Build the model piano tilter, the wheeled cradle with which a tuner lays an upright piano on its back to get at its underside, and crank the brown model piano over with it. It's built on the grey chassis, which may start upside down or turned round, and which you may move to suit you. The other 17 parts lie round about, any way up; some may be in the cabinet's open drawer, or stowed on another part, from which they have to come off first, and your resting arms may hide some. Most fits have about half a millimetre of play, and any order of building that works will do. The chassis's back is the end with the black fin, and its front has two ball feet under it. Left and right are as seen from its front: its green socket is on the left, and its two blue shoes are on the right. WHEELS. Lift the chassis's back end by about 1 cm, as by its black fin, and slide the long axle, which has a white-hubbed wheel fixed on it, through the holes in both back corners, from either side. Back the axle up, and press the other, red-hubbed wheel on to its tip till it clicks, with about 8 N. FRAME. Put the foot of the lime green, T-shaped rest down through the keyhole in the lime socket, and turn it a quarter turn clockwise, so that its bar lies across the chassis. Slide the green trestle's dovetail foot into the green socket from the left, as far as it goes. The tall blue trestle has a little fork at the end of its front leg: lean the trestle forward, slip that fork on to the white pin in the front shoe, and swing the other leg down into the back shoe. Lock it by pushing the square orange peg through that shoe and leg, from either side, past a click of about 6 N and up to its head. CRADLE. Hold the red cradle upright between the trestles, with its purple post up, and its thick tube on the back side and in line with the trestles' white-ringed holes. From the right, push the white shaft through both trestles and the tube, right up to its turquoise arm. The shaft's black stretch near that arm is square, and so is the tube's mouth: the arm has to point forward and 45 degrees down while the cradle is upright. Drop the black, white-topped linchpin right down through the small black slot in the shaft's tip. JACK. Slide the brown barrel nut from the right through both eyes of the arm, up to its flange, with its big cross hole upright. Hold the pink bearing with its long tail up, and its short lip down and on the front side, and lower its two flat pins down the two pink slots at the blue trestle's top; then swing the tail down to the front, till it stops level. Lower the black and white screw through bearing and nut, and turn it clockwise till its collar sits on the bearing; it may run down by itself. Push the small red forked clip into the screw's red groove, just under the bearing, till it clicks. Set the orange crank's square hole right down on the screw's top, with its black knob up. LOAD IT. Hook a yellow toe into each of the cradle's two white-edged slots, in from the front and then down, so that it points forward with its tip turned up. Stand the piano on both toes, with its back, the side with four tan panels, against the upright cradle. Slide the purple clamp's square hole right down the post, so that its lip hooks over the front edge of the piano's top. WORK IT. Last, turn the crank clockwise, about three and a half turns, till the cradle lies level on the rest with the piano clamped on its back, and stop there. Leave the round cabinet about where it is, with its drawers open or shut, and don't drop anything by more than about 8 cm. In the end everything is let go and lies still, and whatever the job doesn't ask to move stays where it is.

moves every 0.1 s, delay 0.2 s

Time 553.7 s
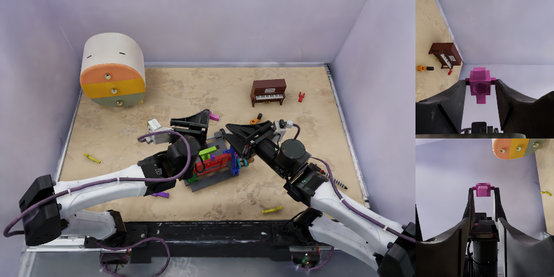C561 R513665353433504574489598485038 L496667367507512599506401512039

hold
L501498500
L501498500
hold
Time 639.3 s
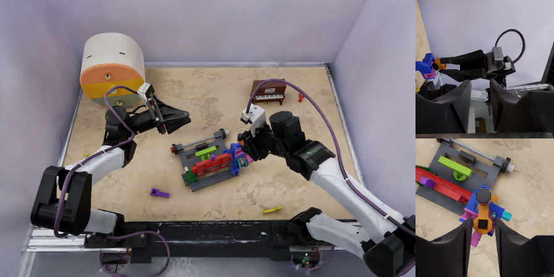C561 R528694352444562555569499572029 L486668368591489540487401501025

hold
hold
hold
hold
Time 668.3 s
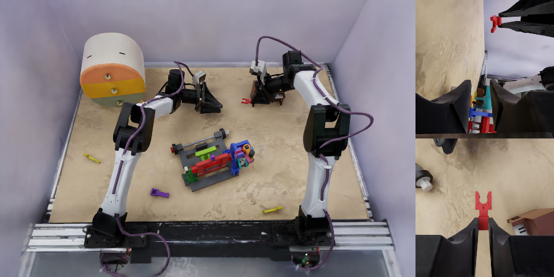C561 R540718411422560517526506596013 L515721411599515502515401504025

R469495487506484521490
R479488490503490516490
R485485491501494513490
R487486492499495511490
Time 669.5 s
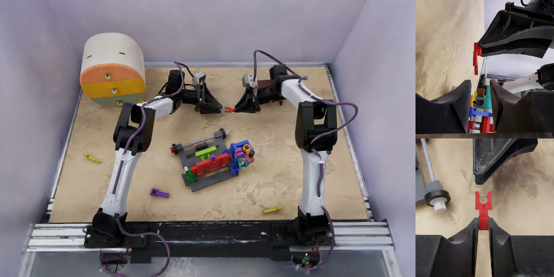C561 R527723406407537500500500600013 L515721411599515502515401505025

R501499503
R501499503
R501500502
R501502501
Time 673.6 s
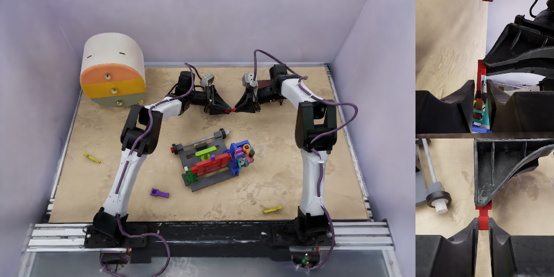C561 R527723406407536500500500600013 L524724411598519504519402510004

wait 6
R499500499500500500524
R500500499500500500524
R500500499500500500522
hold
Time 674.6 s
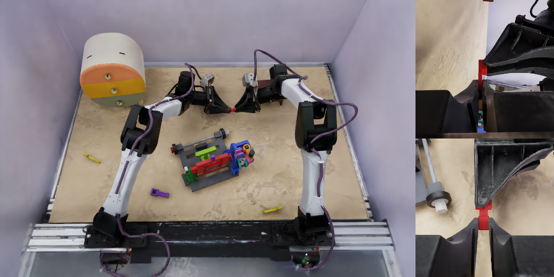C561 R527723406407536500500500600034 L524724411598519504519402510004

hold
hold
L500499500513503499496
L500498501525505499496
L500497501543509499496
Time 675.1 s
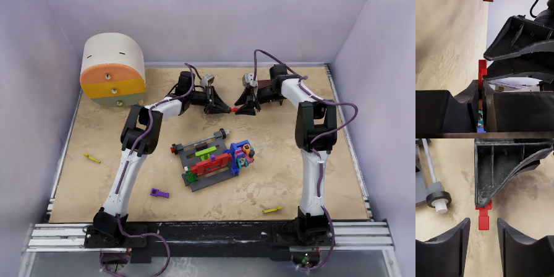C561 R527723406407536500500500600036 L524724411598519504519402510004

L500495501558512500496
L501492501570515499496
L502487500578517499496
L502482500583517499496
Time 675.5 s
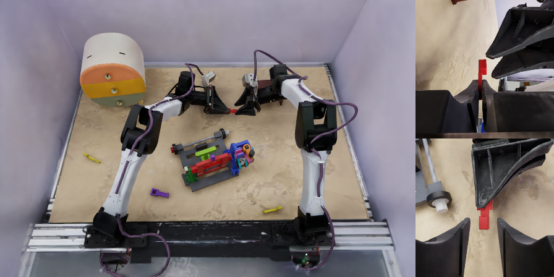C561 R527723406407537500500501600036 L524726411598519503519405477004

L501481499585518499496
L500482501586518499496
L500484503587517498496
L500486503587517498496
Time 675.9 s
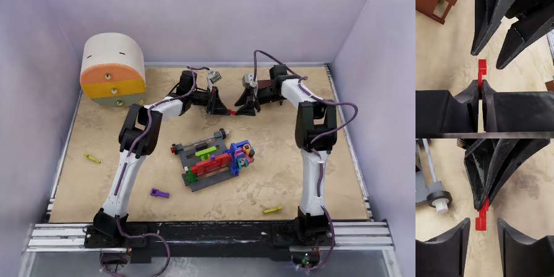C561 R527723406407537500500501600036 L524726409598519498510442419004

L500486503588517498496
L501484504588517498496
L501482504589517498496
L501481504587517497496
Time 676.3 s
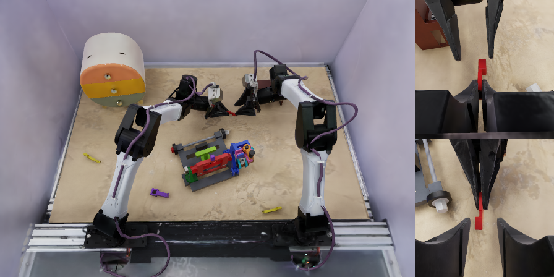C561 R527723406407537500500501600036 L524727407598521495493511401004

L501481504585517497496
L501481503575515498496
L501481502566512498496
L500483500552509498496
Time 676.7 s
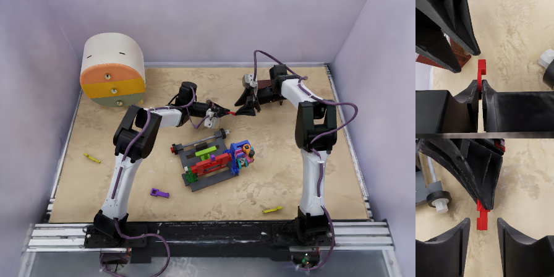C561 R527723406407537500500501600036 L523728407597523495479574436004

L500485499541507498496
L500486498528505499496
L500489498518503499496
L499492497511502500496
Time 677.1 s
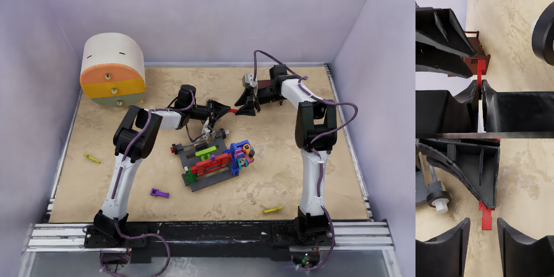C561 R527723406407537500500501600036 L524726409597524497476595482004

L498493497507501500496
L498494497505500500496
L498494497503500500496
L499494498
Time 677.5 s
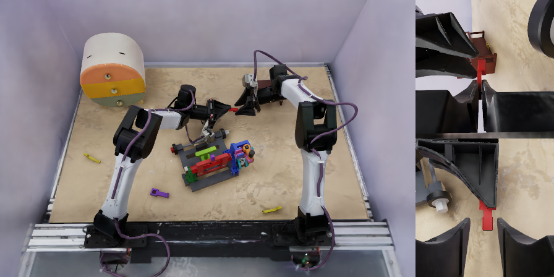C561 R527723406407537500500501600036 L524726409597524497476596489004

L500491500
L500491500
L500495500
hold
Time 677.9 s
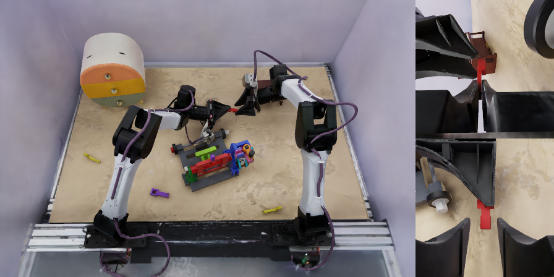C561 R527723406407537500500501600036 L523725408597524497475596491004

L500503500
L500504500
L500504500
L500504500
L500504500
L500503500
L500503500
L500503500
L500503500
L500503500
L500503500
L500503500
L500503499
L500503500
R500501502499500502500 L500503500
R501502504497500504500 L500503500
R501502504497500504500 L500503500
R500502504498500504500 L500503500
R499504503497499504500 L500503500
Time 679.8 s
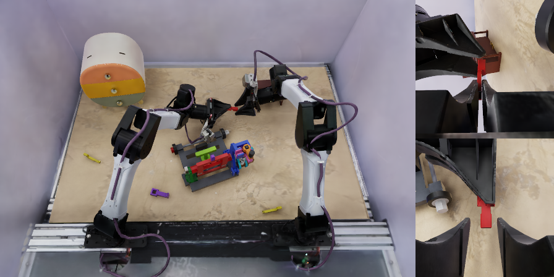C561 R527723406407536500500500600036 L523723408597524498476597492004

R499505501497499503500 L500502500
R499505501497499503500 L500502500
R499508501497499503500 L500502500
R499509501497500503500 L500502500
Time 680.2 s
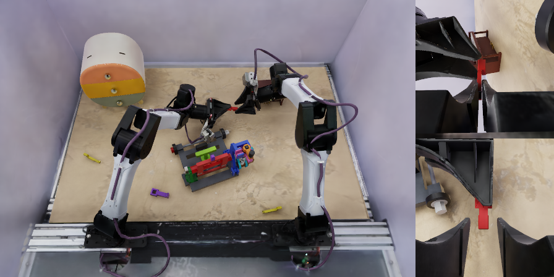C561 R526721407407536500500500600036 L523723408597524498476597492004

R500510500497500502500
R501506500
R501502499
hold
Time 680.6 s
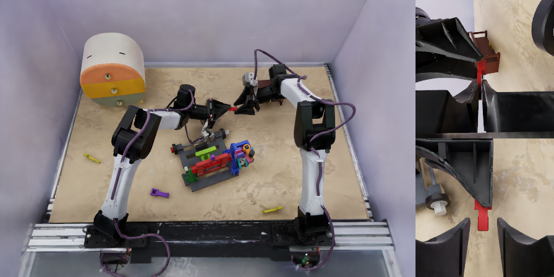C561 R526723407406534498499502600036 L523724408597524497476597491004

hold
hold
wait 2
R501500500500500500464
R500500500500500500464
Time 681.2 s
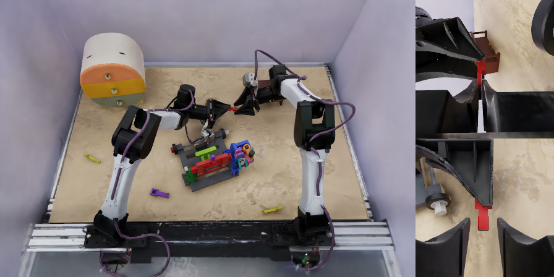C561 R526723407406533498499502600036 L523724408597524497476597491004

R500500500500500500476
R500500500500500500488
R500500500500500500488
R500500500500500500488
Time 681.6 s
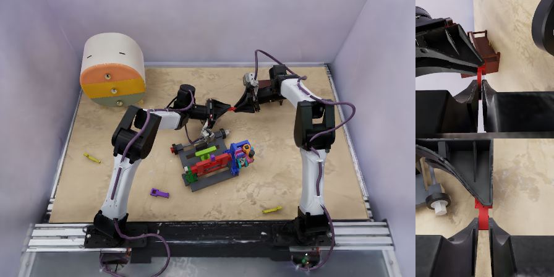C561 R526723407406533498499503600013 L523724408597524498476597492004

L500500500500500500514
L500501500499500500514
L500501500500500500513
hold
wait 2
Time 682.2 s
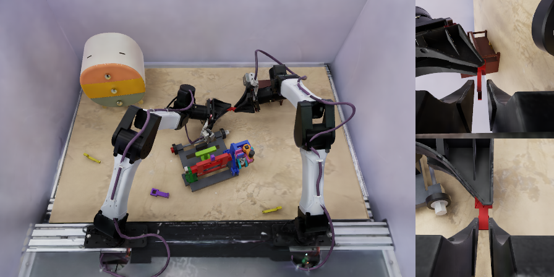C561 R526723407406533498499503600013 L523724408597524498476597491017

L492497500
L484492501
L475487501
L468481499
L466477500
L468474500
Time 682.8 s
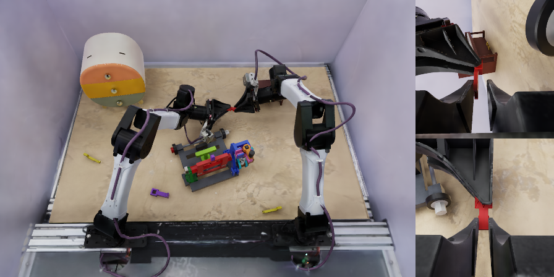C561 R526723407406533498499503600013 L521725408597525497475596490017

L478477498
L488481494502502499500
L493484493502502499500
L494484495503502498500
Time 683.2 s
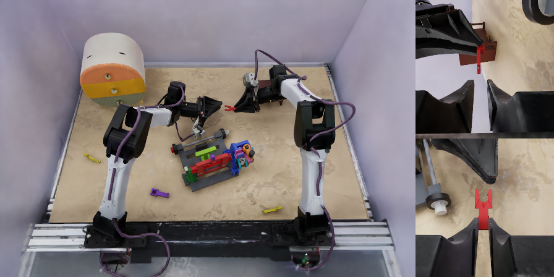C561 R526723407406533498499503600013 L514722409597525498475596488017

L494483496503502498500
L494482496504502498500
L495483497504501498500
L495487499503500499500
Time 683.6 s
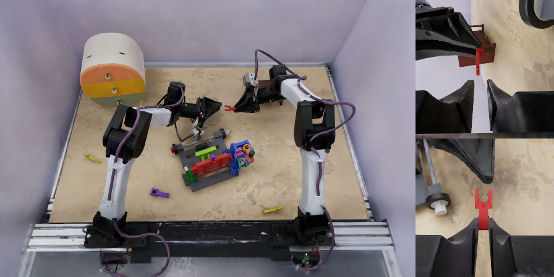C561 R526723407406533498499503600013 L514722408597525497474596488017

L497495501
L499502501
L500505501
L500505500
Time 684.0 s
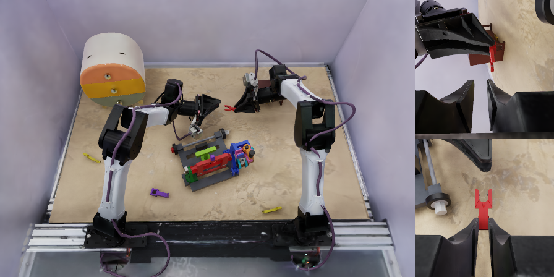C561 R526723407406533498499503600013 L513717408597524497476597492017

L500505500
L500505500
L500505500
L500505500
L500504500
L500504501
L500504501
L500503501
L500503501
L500503501
L500503501
L500503501
L500503501
R505494490501500496490 L497499494492497501500
R510487480502500492490 L494495487485494501500
R520473460503499486490 L488489476472488501500
R529454448507498480490 L484473470465483500500
R536440440509496478490 L483456469463480498500
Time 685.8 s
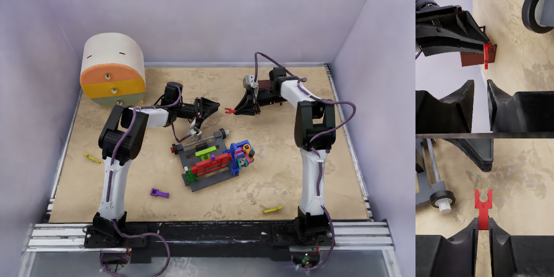C561 R527725403406535497499506600013 L511722405597526497474595481017

R540439436507495478490 L484451471462478496500
R545450432498498483490 L484464471459476495506
R548464427488501488490 L483479468456476494506
R544478422484505496490 L483493466454475492505
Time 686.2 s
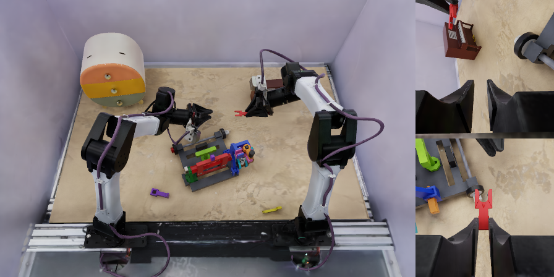C561 R536706389412548499498497600013 L505715394596527505480580444018

R537483419485508502490 L484498466455475491500
R518492423493503501490 L485502468458475489500
R502495434502497500490 L487504471460474487500
R491503450508493499490 L489505476466476486500
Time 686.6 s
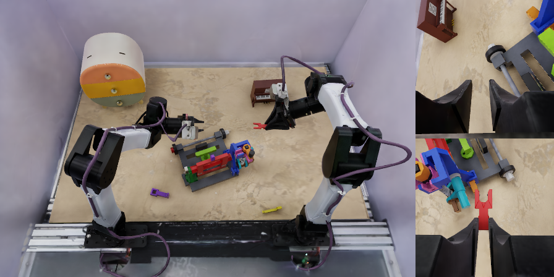C561 R549698368414551500506509599013 L498717383595529514499547411023

R489512458509492498490 L491503481471478486500
R491520474508493498490 L495496489480482487500
R494523487507494498490 L497491494486485488500
R497521497506496498490 L500486499492489490500
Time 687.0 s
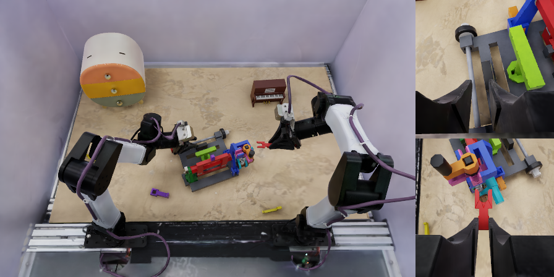C561 R549700352414551500504506600013 L492725372592531524522508403023

R498520500504496498490 L501485502496491491500
R498513499503497498490 L503483504500494493500
R498508499502497498490 L503483504503496494500
R498506497501497498490 L504484505504498496500
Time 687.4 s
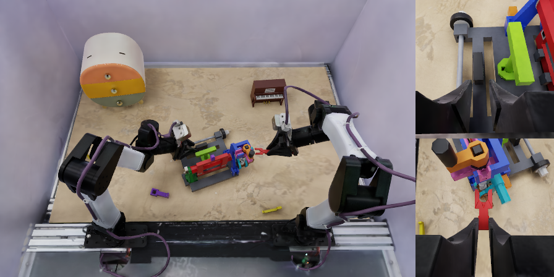C561 R549705350414551501502502600013 L491727370591529529533493406023

R497505496500497498490 L504485505505498496500
R497505495500497498490 L504485504505499497500
R497505494499497498490 L504485504505499497500
R498504495499497498490 L502487504504499498500
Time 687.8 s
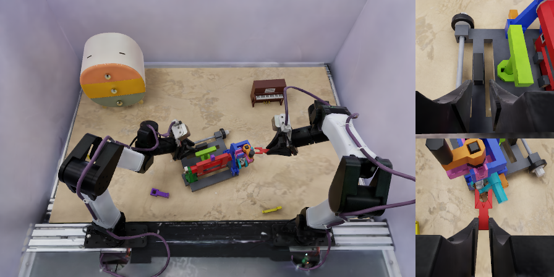C561 R549706351414551502502500600013 L491726370591528531534491406023

R500503496 L502489503503499498500
R501502497 L501492502
R502502498 L501496500
R501501498
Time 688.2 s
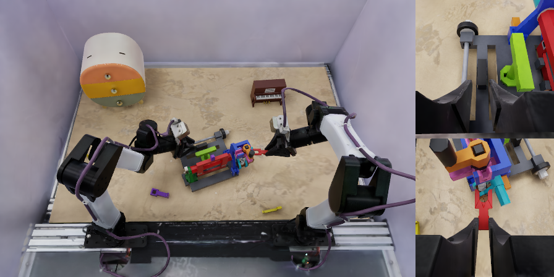C561 R548707351414552500500499600013 L491723371591525533535493407023

R501501498 L501501498
L501502498
L501502499
hold
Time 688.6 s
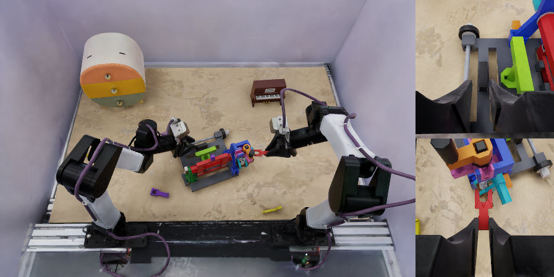C561 R548707350415553499499500600013 L491722372591524533536494407023

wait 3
L506506501
L511511502
L511511502
L511514505500501500500
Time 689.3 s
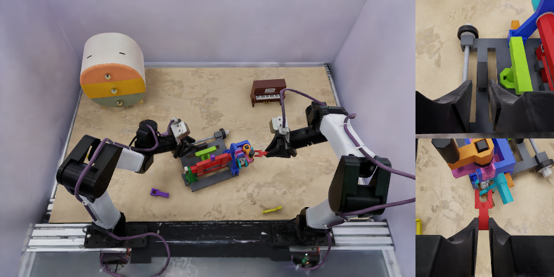C561 R548707350415553499499501600013 L492723371591524533535494407023

L510511509
L511509510
L511510508
L510506508
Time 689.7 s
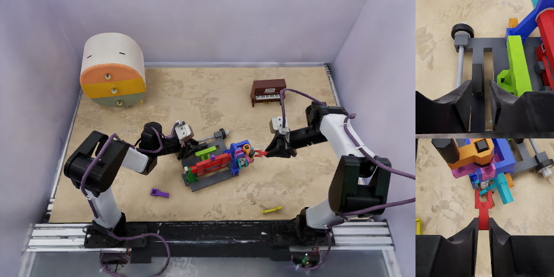C561 R548707350415553499499501600013 L495727371592525532534493406023

L510504508
L510505508
L510506508
L508505507
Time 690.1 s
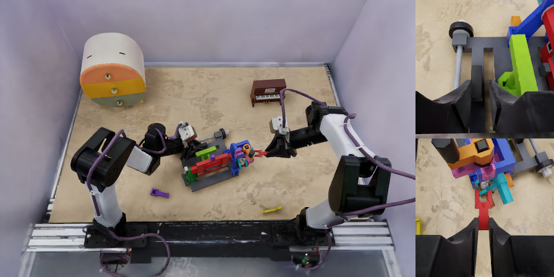C561 R548707350415553499499501600013 L497729372591525532534494406023

L506503506
L505500506
L504500506
L504500505
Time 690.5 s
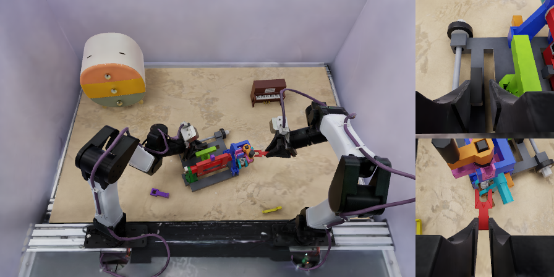C561 R548707350415553499499501600013 L498730372591525532534494406023

L504500505
L503500504
L502500503
L501500502
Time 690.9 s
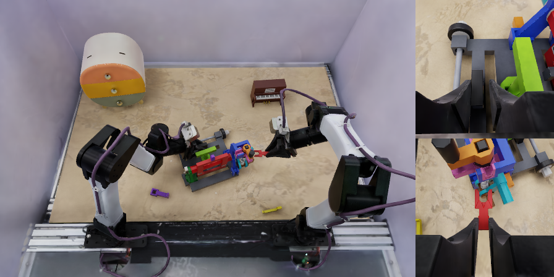C561 R548707350415553499499501600013 L499731373592525532534494406023

hold
hold
L500500500500500500476
L500500500500500500476
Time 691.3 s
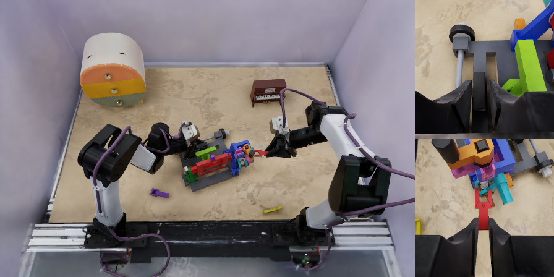C561 R548707350415553499499501600013 L500731373592524532534494406023

L500500500500500500485
L500500499499500500486
L500500499499500500486
L500500499499501500486
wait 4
R497500500
R494500500500501501490
R491500499
R491500498
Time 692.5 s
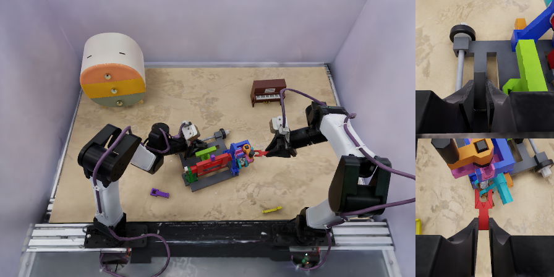C561 R548707350415553499499500600013 L500731374592524532534494406014

R490500496
R490501495498502501490
R491500494
R493500494
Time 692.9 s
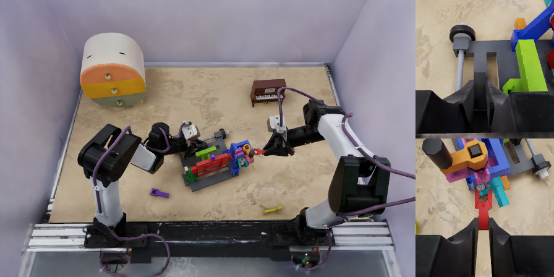C561 R547708351415553500499500600013 L500731374592524532534494406014

R496499494
R497500494
R497500493
R497499493
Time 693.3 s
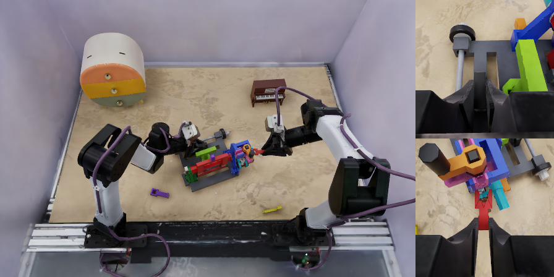C561 R545708351415553500501501600013 L500731374592524532534494406014

R497499494
R497498497
R498499499
hold
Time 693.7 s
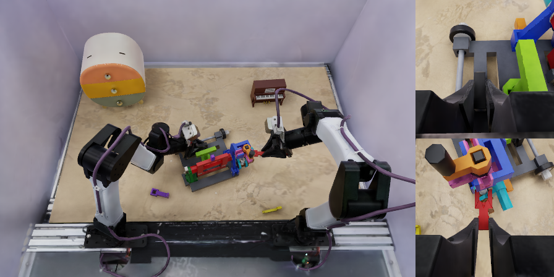C561 R545708350415553500501501600013 L500731374592524532534494406014

hold
hold
hold
R501501499
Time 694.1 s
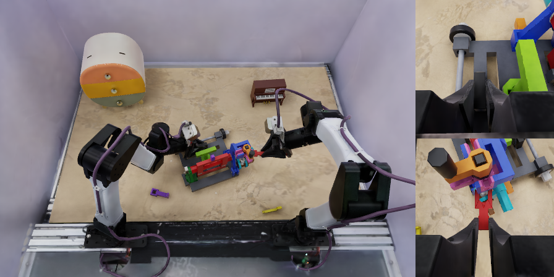C561 R544707350415553500501501600013 L500731374592524531534494406014

R501502499501499500490
R501502499
hold
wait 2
R500500500
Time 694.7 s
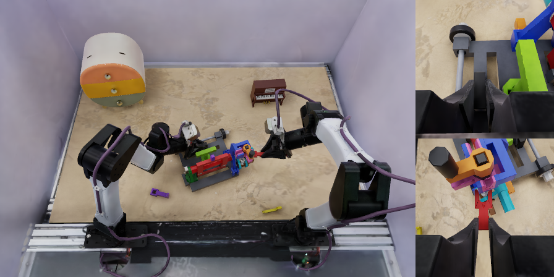C561 R544708349415552500501502600013 L500731374592525531534494406014

R498500500
R496499500
R494498500
R493497500
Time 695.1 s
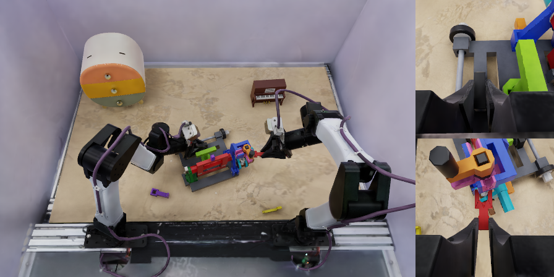C561 R544708349415552500500501600013 L500731374592525531534494406014

R493496500
R495496500
R496496501
R497497501
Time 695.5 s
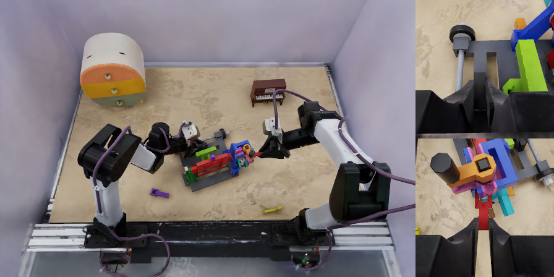C561 R543708349415552499499500600013 L500731374592525531534494406014

R498498500
R498498500
R499498500
R499498500
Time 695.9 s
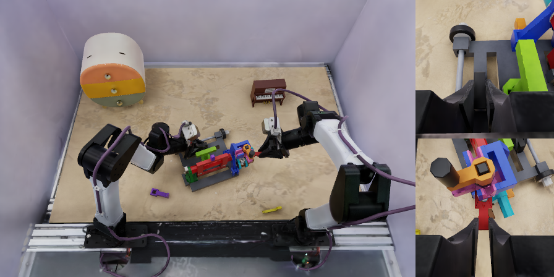C561 R542707349415552500500500600013 L500731374592525531534494406014

R499498500
hold
hold
hold
